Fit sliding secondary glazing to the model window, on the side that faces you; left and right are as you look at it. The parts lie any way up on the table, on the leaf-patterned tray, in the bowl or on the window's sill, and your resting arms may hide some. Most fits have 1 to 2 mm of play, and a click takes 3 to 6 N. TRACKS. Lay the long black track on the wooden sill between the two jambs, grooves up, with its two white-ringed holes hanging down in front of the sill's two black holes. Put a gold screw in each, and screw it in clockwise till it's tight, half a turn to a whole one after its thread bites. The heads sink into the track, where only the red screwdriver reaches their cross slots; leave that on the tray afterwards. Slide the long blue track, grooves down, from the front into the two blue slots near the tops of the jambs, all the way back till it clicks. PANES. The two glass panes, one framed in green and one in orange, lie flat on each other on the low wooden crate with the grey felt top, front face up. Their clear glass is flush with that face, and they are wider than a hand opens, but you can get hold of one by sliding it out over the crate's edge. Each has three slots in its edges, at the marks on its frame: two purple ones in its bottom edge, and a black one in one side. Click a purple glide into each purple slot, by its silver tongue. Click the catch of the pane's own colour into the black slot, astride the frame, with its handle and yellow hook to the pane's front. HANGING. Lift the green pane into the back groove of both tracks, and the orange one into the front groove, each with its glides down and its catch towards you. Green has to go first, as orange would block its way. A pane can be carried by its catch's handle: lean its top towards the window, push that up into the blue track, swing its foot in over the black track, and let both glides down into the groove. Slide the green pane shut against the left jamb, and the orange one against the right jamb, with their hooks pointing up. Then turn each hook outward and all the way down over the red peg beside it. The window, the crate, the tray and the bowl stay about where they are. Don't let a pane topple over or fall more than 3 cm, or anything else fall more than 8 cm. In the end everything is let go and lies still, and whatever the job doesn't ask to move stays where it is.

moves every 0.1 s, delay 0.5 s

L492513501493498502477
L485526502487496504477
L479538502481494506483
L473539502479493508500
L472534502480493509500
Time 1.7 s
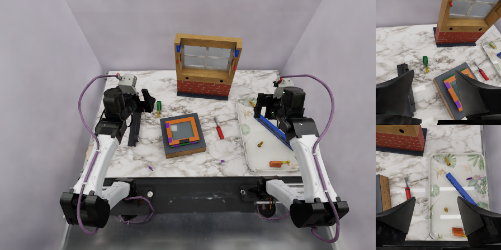C560 R585674372499555583600499502084 L456669382532529590594481473084

L471530502482493510500
L471531502481493510500
L471533501481493510500
L470532502480493510500
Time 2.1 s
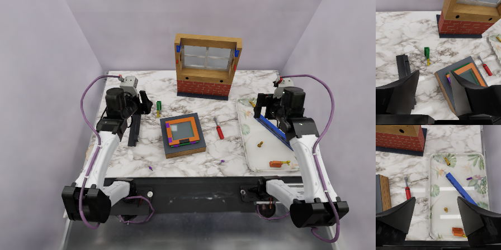C560 R585674372499555583600499502084 L453680382529543586595480478061

L470532501480494510500
L471529502482494510500
L474525501484495509500
L477519500487496508500
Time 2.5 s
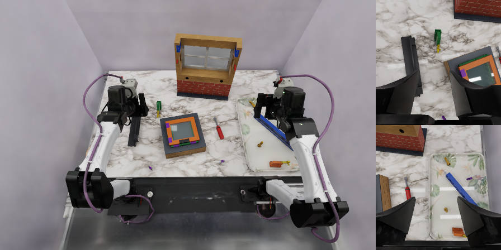C560 R585674372499555583600499502084 L446692383519563575598483489061

L483508501492497506500
L484504502494498506500
L486502503495498505500
L486503504495498505500
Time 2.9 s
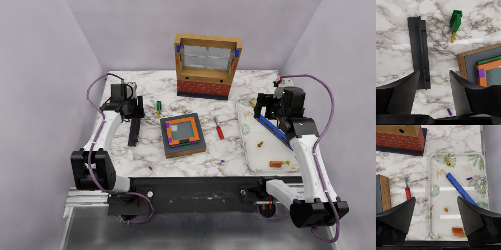C560 R585674372499555583600499502084 L439705383510579560599489499061

L486504503495498504500
L487503503496498504500
L488501503496499504500
L488500504497499504500
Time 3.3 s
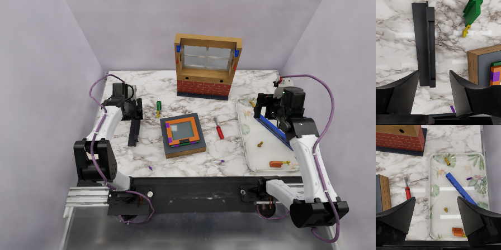C560 R585674372499555583600499502084 L436711382504586551600494503061

L489500504497499504500
L490498503498499503500
L491496503499499503500
L492494503
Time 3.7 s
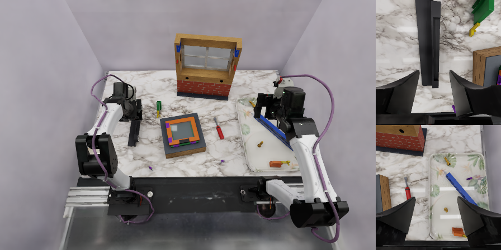C560 R585674372499555583600499502084 L434715382501589546600496505061

L493493504
L493493504
L493493504
L494494504
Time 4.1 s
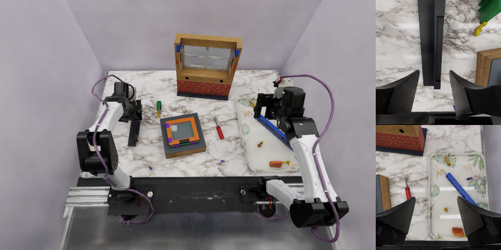C560 R585674372499555583600499502084 L433717382499590543600498506061

L496497501
hold
hold
hold
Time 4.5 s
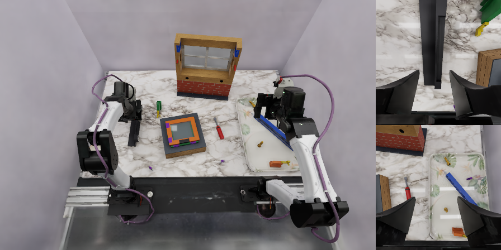C560 R585674371499555583600499502084 L432716382498590543600499507061

hold
hold
L504506502496501500481
L507511503493502500481
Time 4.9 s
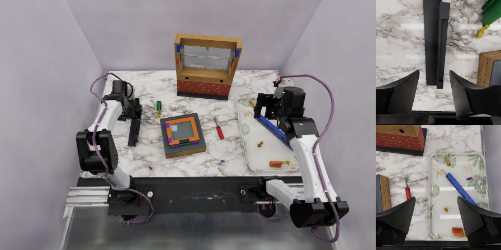C560 R585674371499555583600499502084 L431715383497590543600500507061

L509514504491503500487
L509511501493503500500
L509508499494503500500
L509505500495503500500
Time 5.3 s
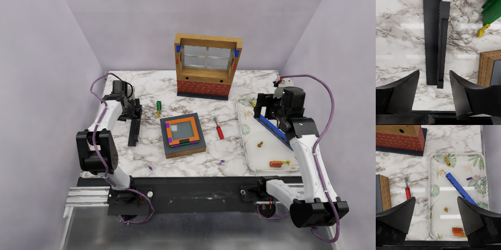C560 R585674371499555583600499502084 L431715383497590543600500506058

L509506501494502500500
L509508501493502500500
L509508499493502500500
L509507498494502500500
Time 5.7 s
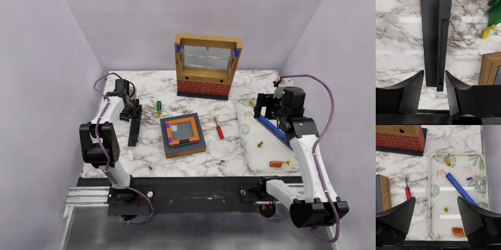C560 R585674371499555583600499502084 L431719384497594535600501506043

L507504498496502500500
L506501497
L505500498
L505499498
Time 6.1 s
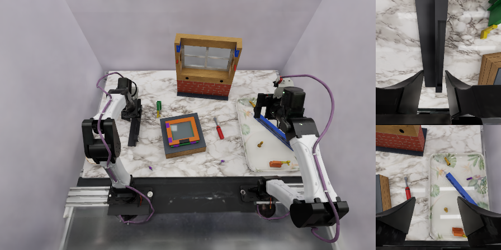C560 R585674371499555583600499502084 L432721386498595530600501504043

L505499499
L505499499
L505499499
L503500499
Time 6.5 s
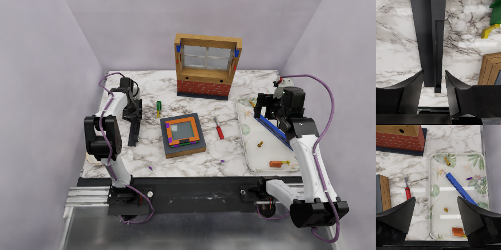C560 R585674371499555583600499502084 L433723385498596527600501503043

hold
hold
hold
L500507502
L500513504
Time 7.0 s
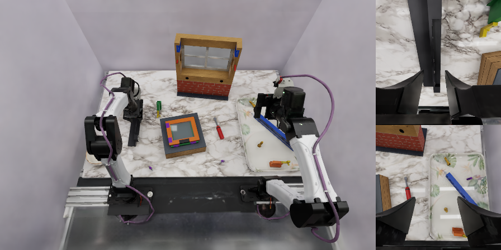C560 R585674371499555583600499502084 L434723385498596526600501502043

L500517505
L500519505
L500518504
L500516502
L500517501
L500517500
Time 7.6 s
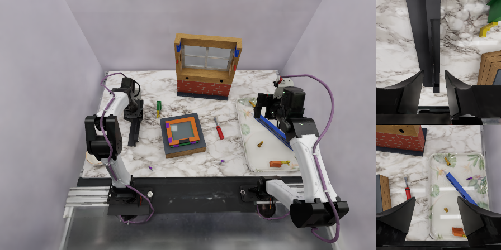C560 R585674371499555583600499502084 L434724385498597526600501502043

L500518500
L500518499
L500515499
L500512498
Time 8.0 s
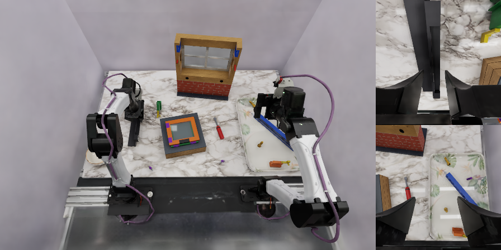C560 R585674371499555583600499502084 L434726387498596527600501502043

L500510497
L500509497
L500509496
L500507497
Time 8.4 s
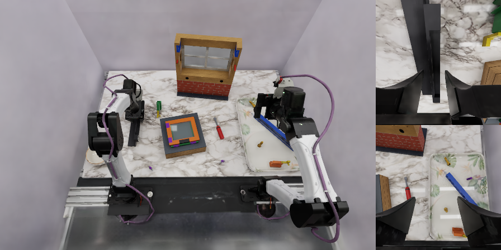C560 R585674371499555583600499502084 L434729388498596527600501502043

L500504499
hold
hold
hold
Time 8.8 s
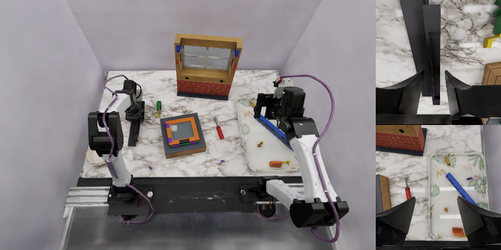C560 R585674371498555583600499502084 L434730388498596527600501502043

hold
hold
hold
L500501499499500499460
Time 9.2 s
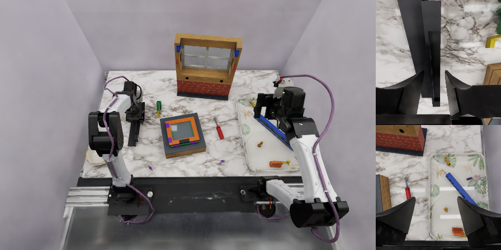C560 R585674371498555583600499502084 L434731388498596527600501502043

L500500499499500499460
L500500499499500499472
L501500499499500500481
L501500499500500499481
L501500499500500499481
hold
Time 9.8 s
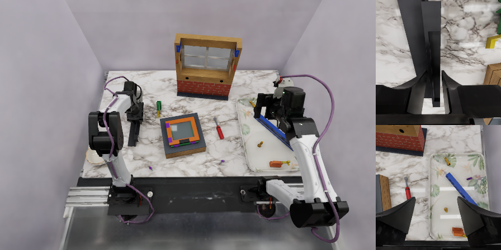C560 R585674371498555583600499502084 L434732388498596527600501502024

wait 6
R486494500502496502460 L501490499
R472488501505492504460 L502479499
R459482501507489505460 L502469499
R466481501508491505486 L502468499
R466476502510492506491 L508459504505499498490
R465472502512493508500 L516452509509498496490
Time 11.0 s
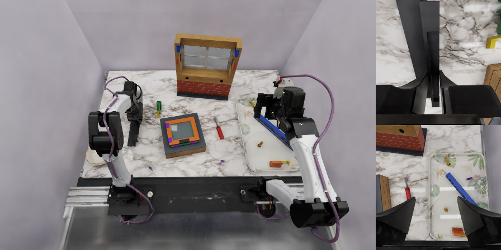C560 R585674371498555583600499502078 L434732388498596526600501502020

R458470502513491509500 L523444513513497494490
R466473502511493508500 L520447515513498495490
R469478501511494508500 L524448516515497494490
R469484499510494509500 L527450515515496493490
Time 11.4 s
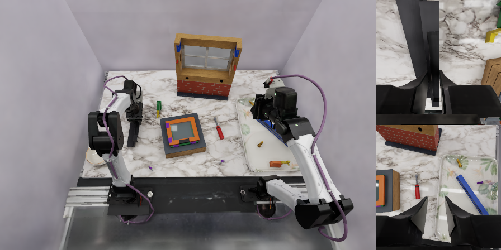C560 R574673371487554583599502514033 L435730386499598522600501502020

R460486495511491510500 L533448515516495491490
R468489496509493509500 L529451515516496492490
R469493495509494509500 L530448517517495491490
R469497494510494510500 L530446518518494490490
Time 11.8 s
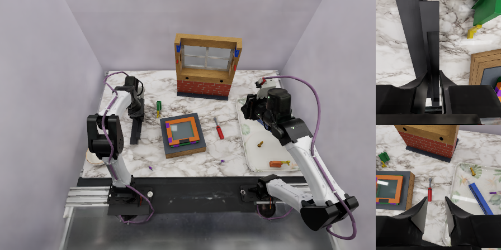C560 R563669370474547584596506526033 L440721387503596527600496503020

R462502489510491512500 L534443521520494489490
R470498492509494511500 L528447521519495491490
R471495493509494512500 L531444522521495490490
R468494493510494513500 L532441523521494489490
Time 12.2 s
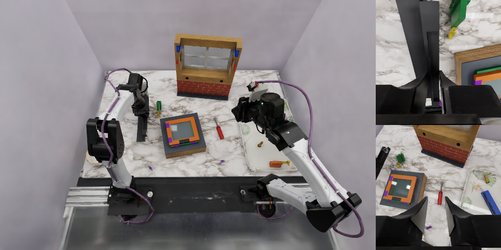C560 R552668367463541583593511536033 L449714387508594533599490505020

R463499489510492513500 L536438524523494488490
R470497491508494511500 L530442523521495490490
R483489498507498510500 L531440522522494488490
R494483504506502508500 L531439521522494487490
